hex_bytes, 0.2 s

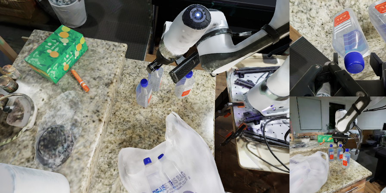R 57 645 459, -22 95 24, -74 0 -67, 58. Camera 808, 1 90 44, 100 -1 0

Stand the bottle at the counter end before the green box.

7FC804800800800800675
